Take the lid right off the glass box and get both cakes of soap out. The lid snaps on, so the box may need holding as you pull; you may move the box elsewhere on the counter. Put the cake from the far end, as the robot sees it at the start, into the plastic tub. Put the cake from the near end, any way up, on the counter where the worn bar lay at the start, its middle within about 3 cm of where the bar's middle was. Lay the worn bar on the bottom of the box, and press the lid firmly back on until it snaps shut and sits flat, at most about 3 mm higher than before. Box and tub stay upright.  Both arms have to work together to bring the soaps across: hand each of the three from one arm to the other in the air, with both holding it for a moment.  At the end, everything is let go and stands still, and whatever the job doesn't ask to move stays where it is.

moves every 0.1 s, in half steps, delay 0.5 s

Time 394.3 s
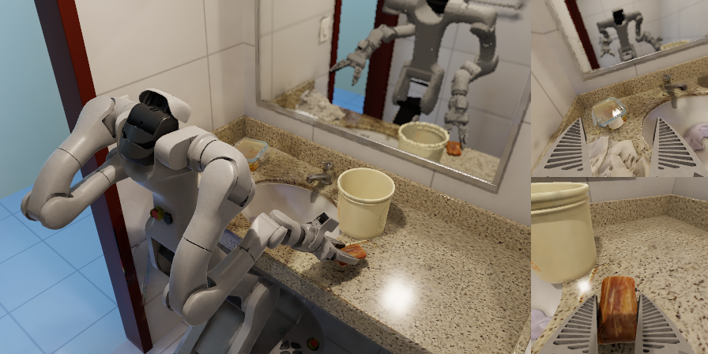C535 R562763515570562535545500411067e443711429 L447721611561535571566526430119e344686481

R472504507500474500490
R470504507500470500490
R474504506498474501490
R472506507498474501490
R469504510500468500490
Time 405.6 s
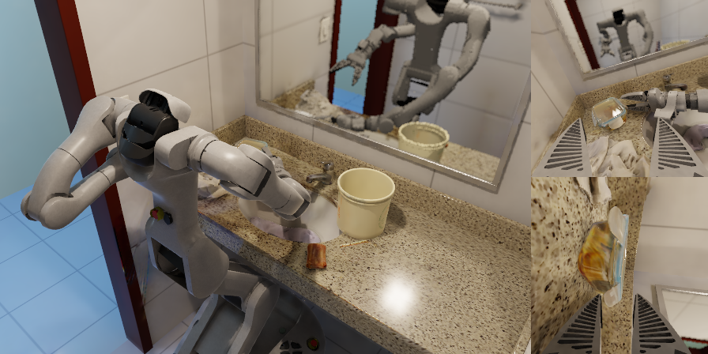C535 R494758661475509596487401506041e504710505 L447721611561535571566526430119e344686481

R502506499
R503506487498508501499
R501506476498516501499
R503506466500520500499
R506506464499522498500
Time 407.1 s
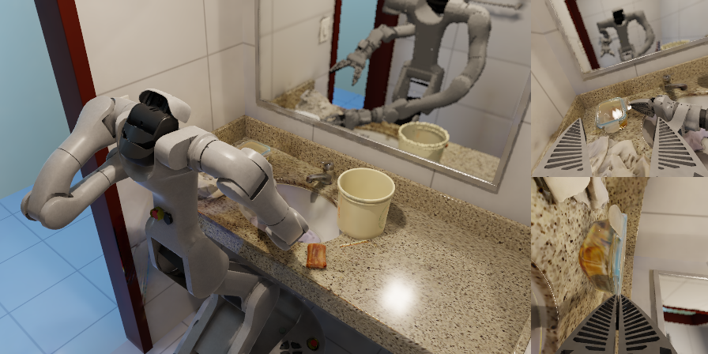C535 R493757650501508600489401508001e501720485 L447721611561535571566526430119e344686481

R496506477500514500500
R496506485498508501500
R497506487498508501500
R498506486497510500500
R499506483499510498500
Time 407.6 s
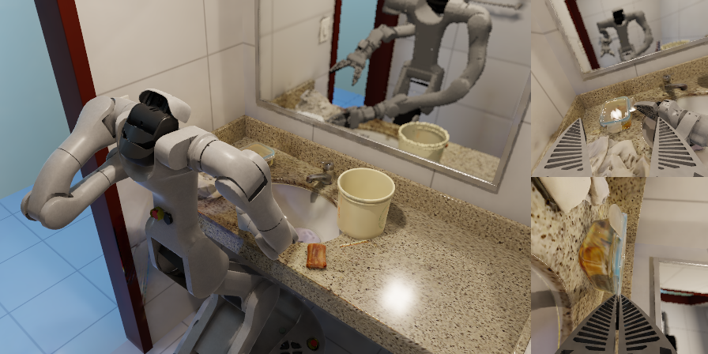C535 R494757643517508598491401510001e493724480 L447721611561535571566526430119e344686481

R499506483498508501500
R500506484498508501500
R498506486498508501500
R500506487499508498500
R499506490499506498500
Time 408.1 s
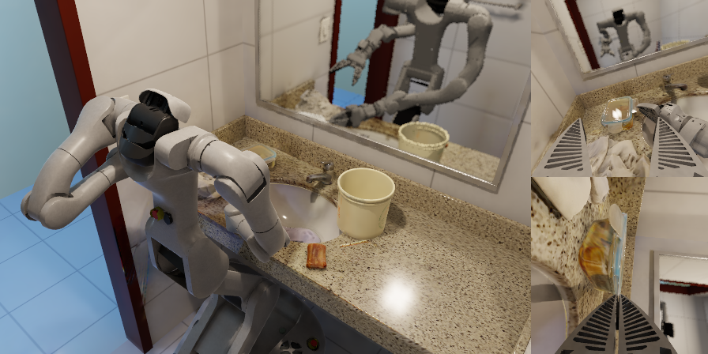C535 R493757640525508596491401510001e488725479 L447721611561535571566526430119e344686481

R499506490498506501500
R499506490
R499506490499506498500
R501506492
R501506492498504501500
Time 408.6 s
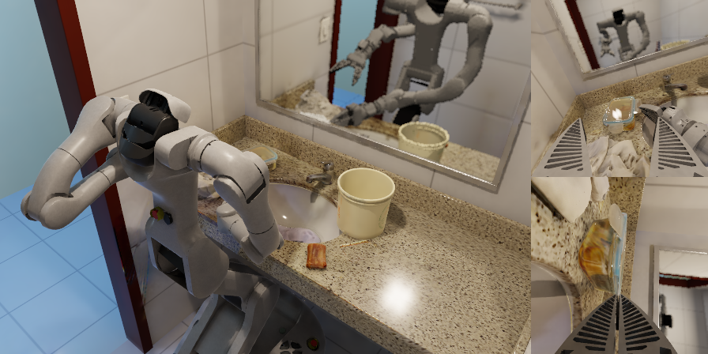C535 R493757637531508595492401511001e483725478 L447721611561535571566526430119e344686481

R501506492498504501500
R501506492
R501506492498504501500
R501506492498506501500
R501506492
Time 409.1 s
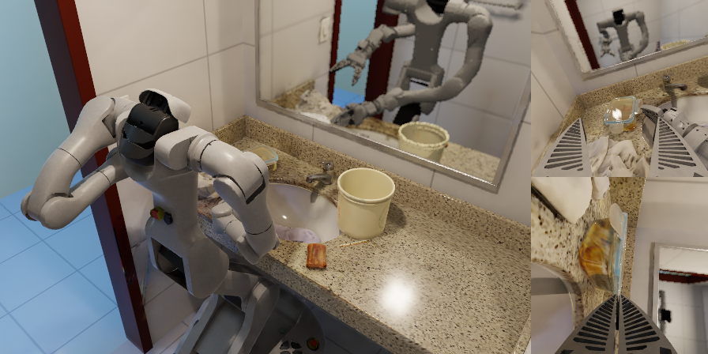C535 R493757635535508593492401511001e480725478 L447721611561535571566526430119e344686481

R501506492499504498500
R502506490499506498500
R501506492
R501506494
R501506494
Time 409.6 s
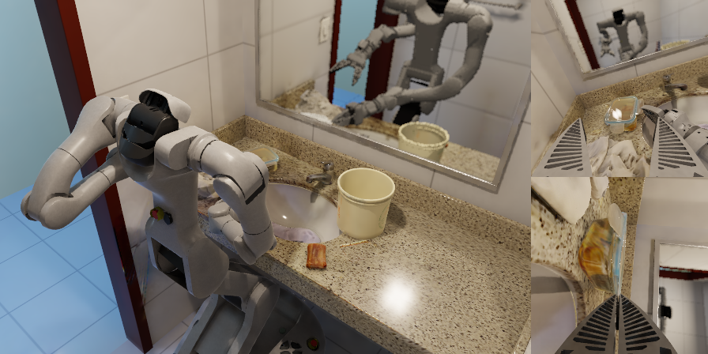C535 R493757634538508592493401511001e478725478 L447721611561535571566526430119e344686481

R501506494
R502506496
R500506497
R500506497
R500506497
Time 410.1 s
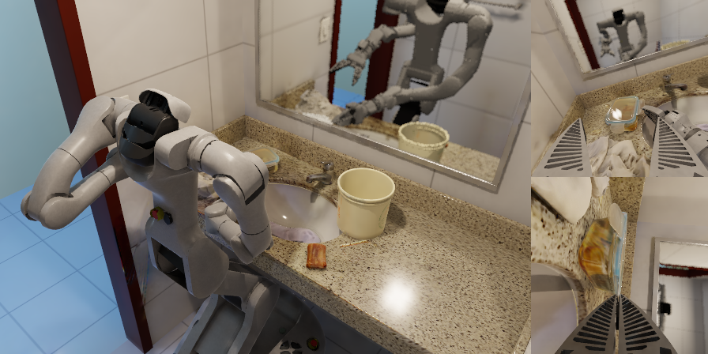C535 R493757633540508591493401511001e476725479 L447721611561535571566526430119e344686481

R500506497
R500506497
R500504497
R500504497
R502506499
R502506499
R502504499498500501524
R502504499498500501524
R500500500500500500517
R498496501
R498494501
R498494501
R500496500
R501498502500494500500
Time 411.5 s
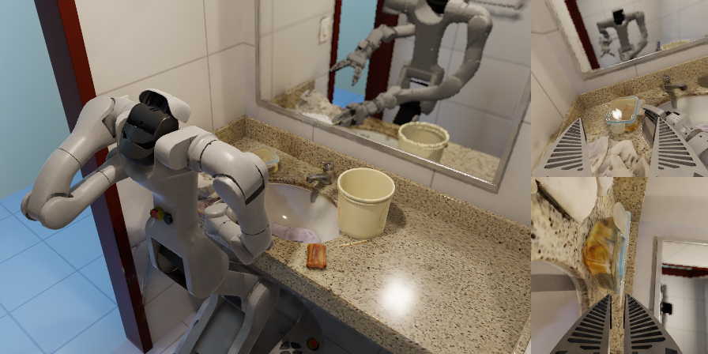C535 R494758632541509591493401513022e476725478 L447721611561535571566526430119e344686481

R501498504500486503500
R504502507498476504500
R508500509497470503500
R515498511498466501500
R515496511498464501500
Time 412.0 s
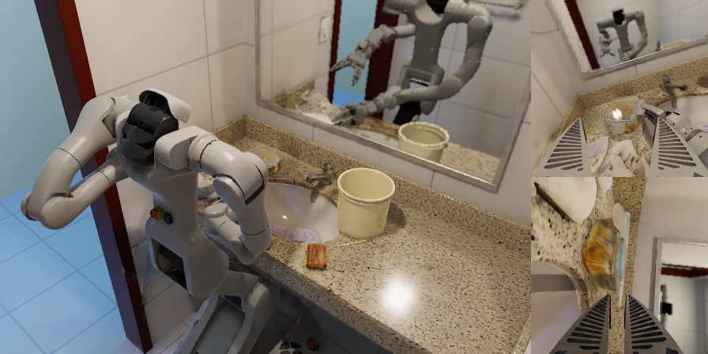C535 R493758632540509591493401512023e478725478 L447721611561535571566526430119e344686481

R515494511498464501500
R515492511498464501500
R515492511500464503500
R517492512500464503500
R516492513497464503500
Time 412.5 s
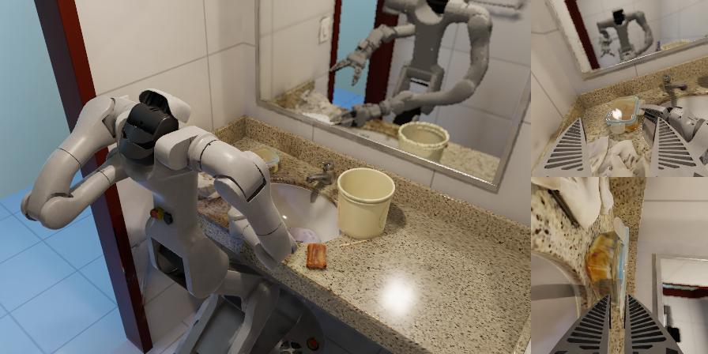C535 R492759634516512598494401513023e495724472 L447721611561535571566526430119e344686481

R517490514498464501500
R514490514500466503500
R510492512498468504500
R506488513500474503500
R503486513500480500500
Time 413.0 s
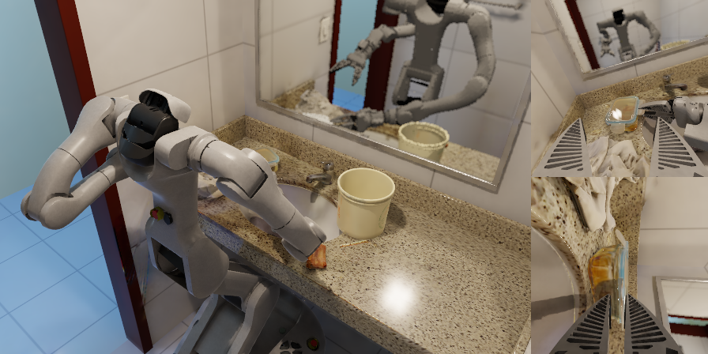C535 R492759636483514598495401513023e514717473 L447721611561535571566526430119e344686481

R494490515500488500489
R493492519502496499489
R492498512502498499492
R495500507
R497498505
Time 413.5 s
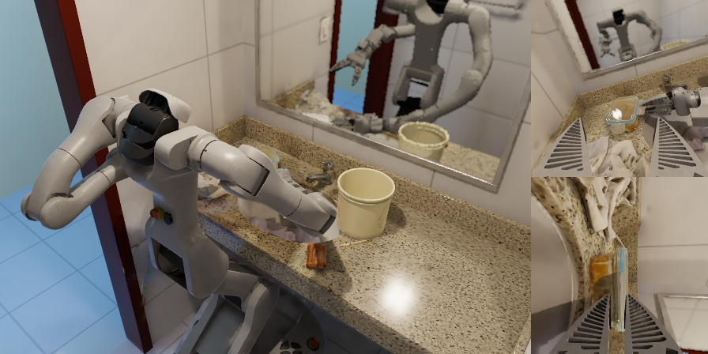C535 R494759638458514590495401513023e521710487 L447721611561535571566526430119e344686481

R495498504
R497498503499498498491
R498500501499498498491
hold
hold
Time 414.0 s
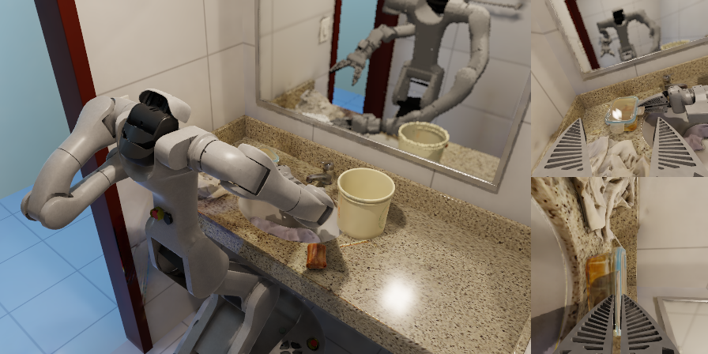C535 R493758641455514588494401512010e520708493 L447721611561535571566526430119e344686481

hold
R496502511499504498499
R495502522500506500499
R498502523500508500499
R499502521500508500500
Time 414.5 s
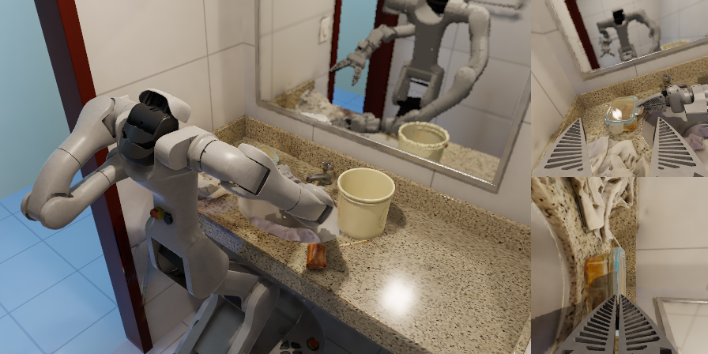C535 R493758642455514588494401512002e519708494 L447721611561535571566526430119e344686481

R499502521498508501500
R499502521498506501499
R500502518500506500499
R501502517500506500500
R503502516500506500500
R504502515498506501499
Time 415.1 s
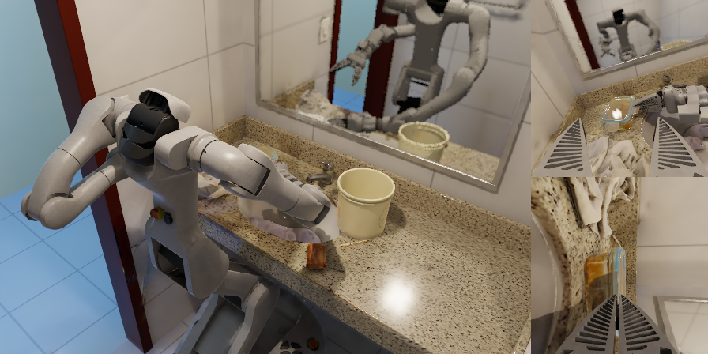C535 R492758646459514590494401513001e517709495 L447721611561535571566526430119e344686481

R504502515498506501499
R503502513
R503502510501504502500
R505502509
R505502509500504500500
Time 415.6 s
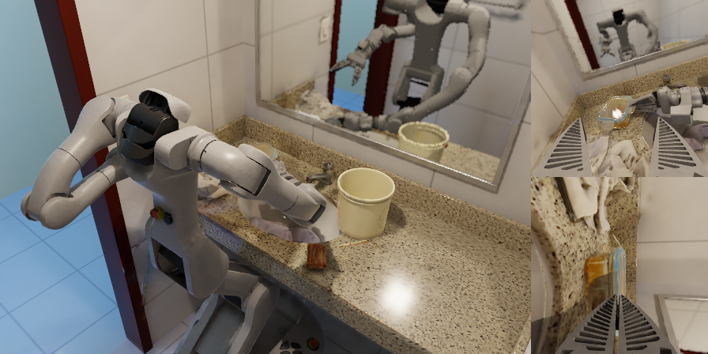C535 R491758650462514591494401513002e515709497 L447721611561535571566526430119e344686481

R504502507
R504502507498504501500
R502502506
R504504507
R504502507500504500500
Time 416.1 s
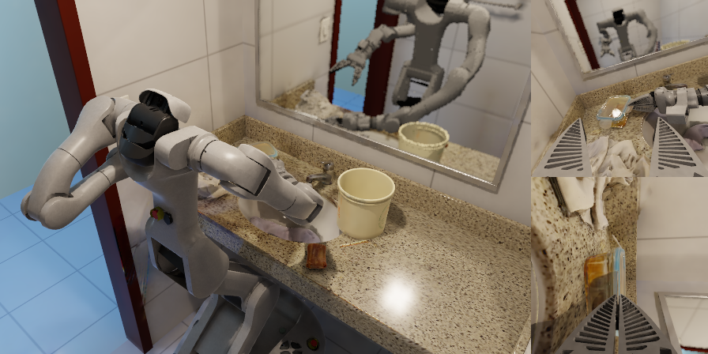C535 R491758653464514592495401513001e513709499 L447721611561535571566526430119e344686481

R502502506
R504502505
R504502505
R504502507498504501500
R504502507
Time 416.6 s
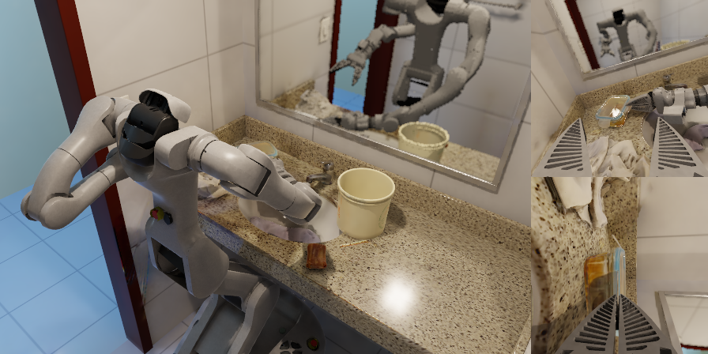C535 R491758654466514593495401513001e512710499 L447721611561535571566526430119e344686481

R505504506
R505502506
R505502503
R504502502
R504502502
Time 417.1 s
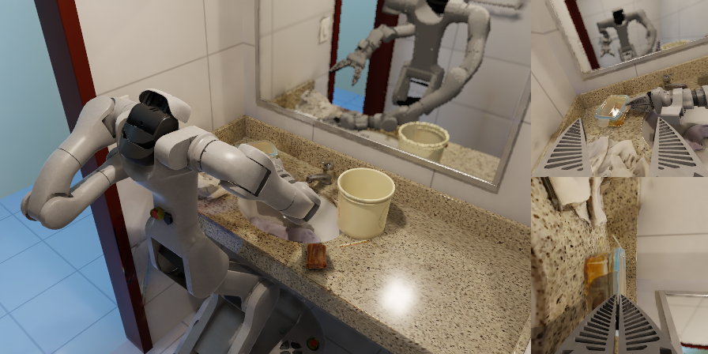C535 R490758656467514593495401513001e511710500 L447721611561535571566526430119e344686481

R506502501
R506502501
R506502501
R506502501
R504502499
R503502500
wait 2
L507510502501502502500e499510508
L522534511503504510500e498538533
L540558524511506522500e501572567
L556566539519508529500e505592597
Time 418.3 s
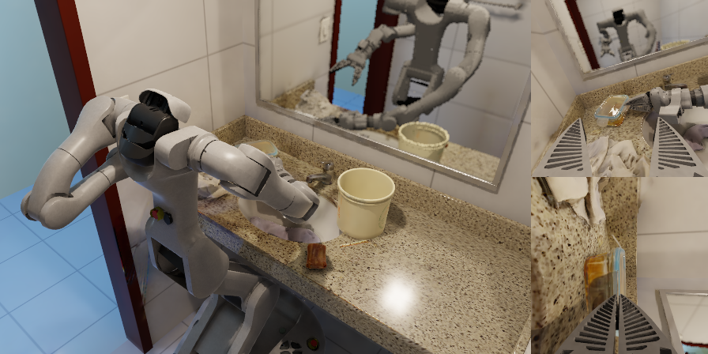C535 R490758657468514594496401513001e510710501 L447721611561535571566526430119e345688482

L562556555527508535500e513598619
L556534573535506539500e521590631
L545506582538504536500e524574629
L533488577536502530500e523552609
L521480553525500518500e515528571
L509488524511500507500e506510532
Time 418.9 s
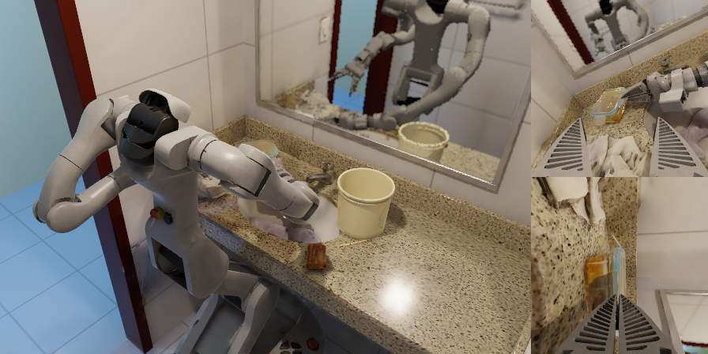C535 R491758657468514594496401513001e510710501 L455734616558539572558543430119e345700495

L502496509
L500498503
hold
hold
hold
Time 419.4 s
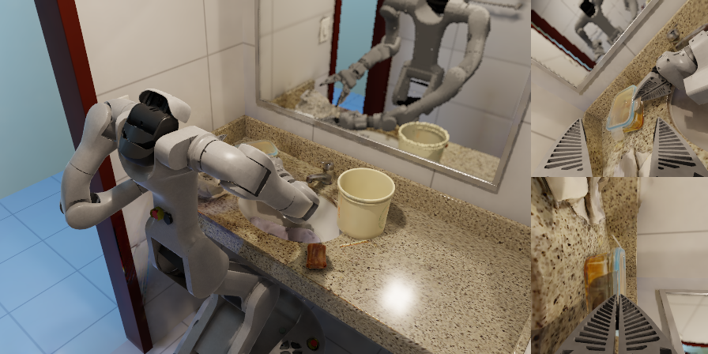C535 R491758657468514594496401513001e510710501 L463735632550533580542572444119e350714519

hold
L500500503e500500500
L504504507504502505500e508506501
L508506516506502511500e519512505
L515510524506502513500e533520512
L520512530506502516500e544526515
L521514535507502520500e551528517
L525514536508502522500e559528521
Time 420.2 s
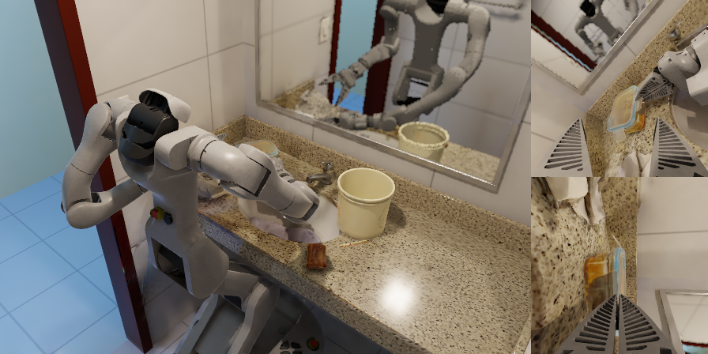C535 R491758657468514594496401513001e510710501 L463735632550533580541573445119e351715521

L528514539508500525500e565528524
L528514539506500526500e571526526
L525512539505498527500e574524529
L522510536503498529500e574520529
L521504535502496527500e574516529
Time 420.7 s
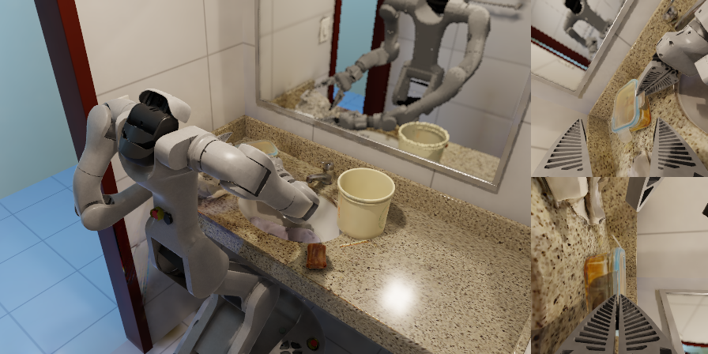C535 R491758657468514594496401513001e510710501 L466739640545535582528582449119e360720524

L520500530502496524500e571512529
L518496524501496523500e564508527
L514494520501494520500e557504525
L513492515500494516500e548502520
L507494512499496511500e536500515
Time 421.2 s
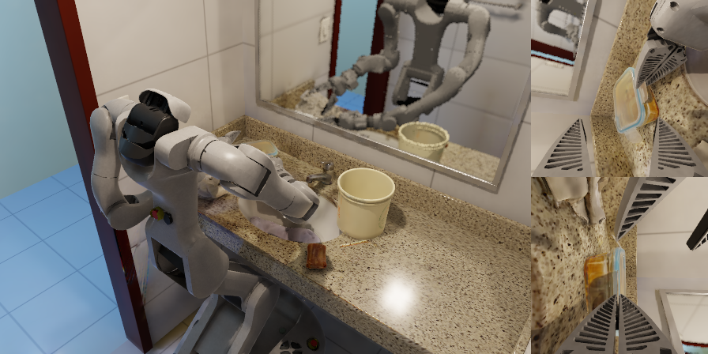C535 R491758657468514594496401513001e510710501 L469743649533542584506588454119e376725530

L506494508499498506500e520500509
L504498502e508500504
hold
hold
hold
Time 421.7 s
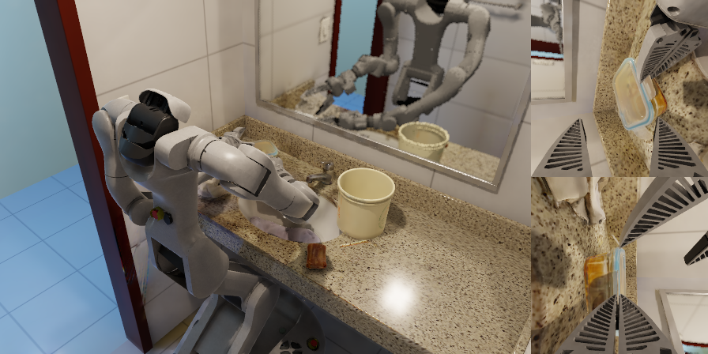C535 R491758657468514594496401513001e510710501 L471742655521546586492589454119e390727536

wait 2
L504510507
L504518515500502500500
L504516517
L504512517
L506510516e495500522
L504508515e495498522
L501502510
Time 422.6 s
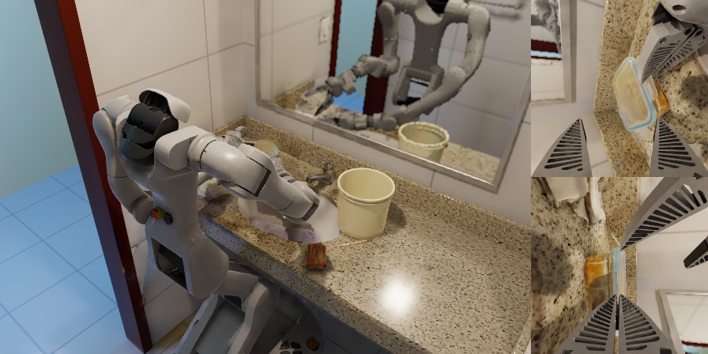C535 R491758657468514594496401513001e510710501 L472742656519547586490588454119e392727537

L501500504
L500504503
L500508503
L500512503
L498516501
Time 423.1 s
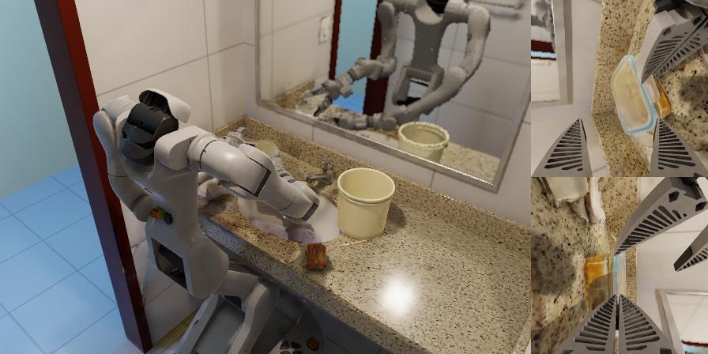C535 R491758657468514594496401513001e510710501 L473745659520547586490588454119e392727541

L497512500
L497508500
R499494498 L497508500
R499488498 L497508500
R497484500 L497508500
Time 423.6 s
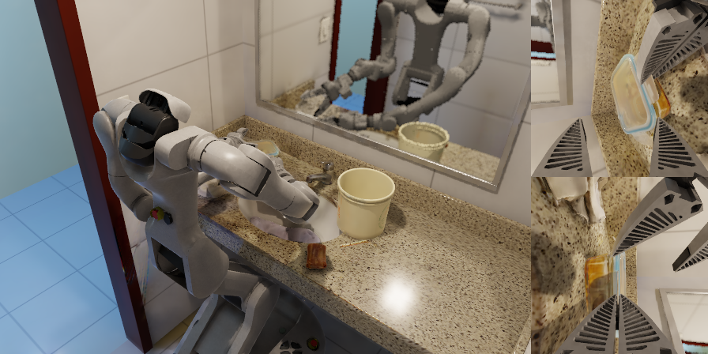C535 R491758657468514594496401513001e510710501 L473746660520546586490589455119e391727541

R497480500 L497508500
R498478501 L497508500
R497476503 L497508500
R498474504 L497508500
R498474504 L497508500
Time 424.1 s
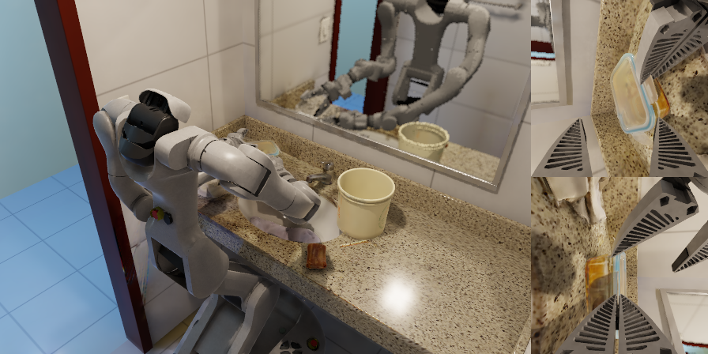C535 R491758656468515593495401515001e511710500 L473746660520546586490589455119e391727541

R498474504 L497508500
R500480503 L497508500
R500482503 L497508500
R500484503 L497506497
R500482503 L497506497
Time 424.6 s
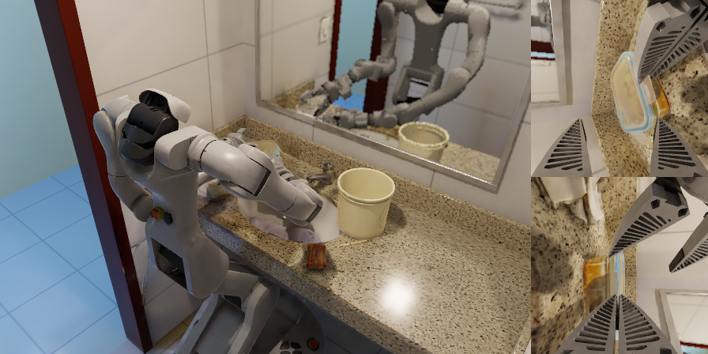C535 R491756656468516593495401515001e513710498 L473746660520546587490589455119e391727541

R500484503 L499506498
R501484504
R500484503
R501482502
R503482503
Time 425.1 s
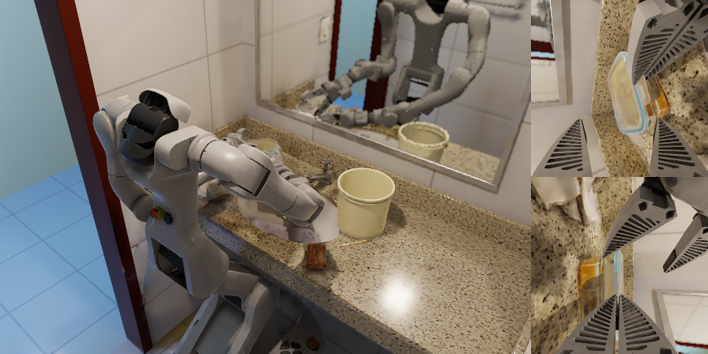C535 R491753656468515593495401515001e514709498 L473747660520546586490589455119e391727541

R503484503
R500484503
R500482503
R500482503
R501486504
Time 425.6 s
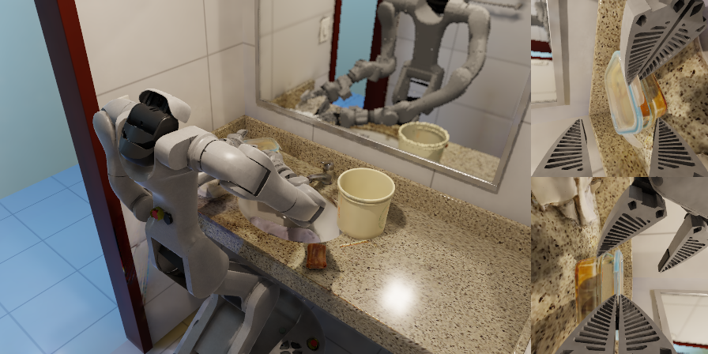C535 R491752656468515593495401515001e515709497 L473747660520547586490588454119e391727541

R501488504
R500488503
R498488504
R500488503
R500490503
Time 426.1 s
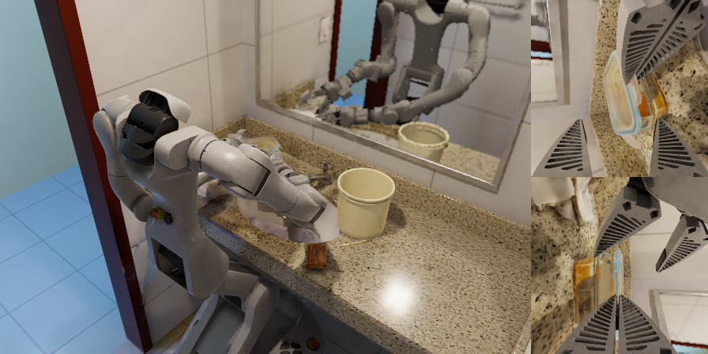C535 R491751656468515593495401515001e515709496 L473747660520547586490588454119e391727541

R500492503
R500494500
hold
hold
hold
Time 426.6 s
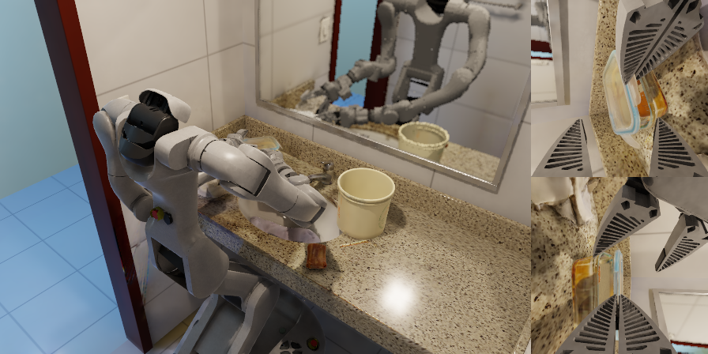C535 R491750656468515594496401514001e515709496 L473747660520547586490588454119e391727541

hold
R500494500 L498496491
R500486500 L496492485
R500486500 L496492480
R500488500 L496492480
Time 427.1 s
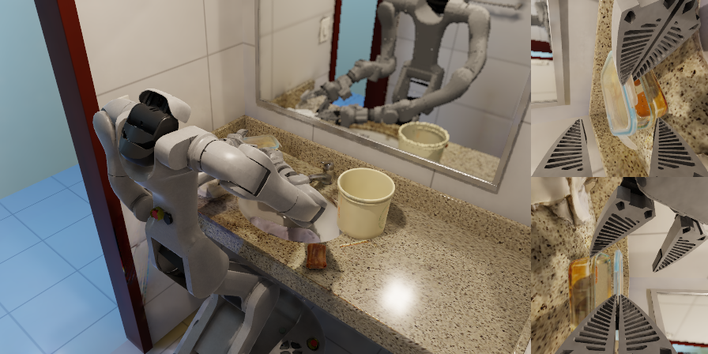C535 R491749656468514594496401514001e515709496 L473747660520547586490588454119e391727541

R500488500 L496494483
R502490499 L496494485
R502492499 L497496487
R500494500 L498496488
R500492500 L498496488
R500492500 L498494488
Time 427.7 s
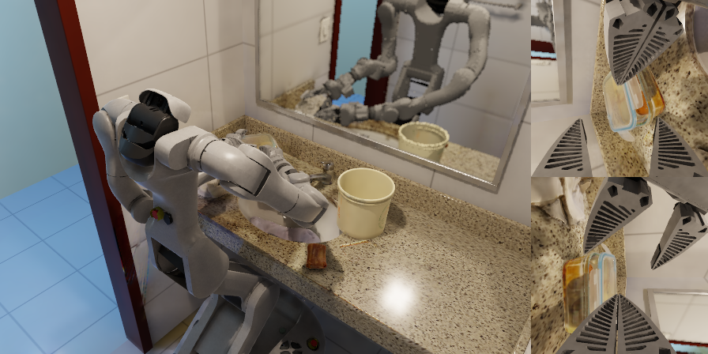C535 R491746657468514594496401513000e517709495 L472745657520547586490588454119e390727539

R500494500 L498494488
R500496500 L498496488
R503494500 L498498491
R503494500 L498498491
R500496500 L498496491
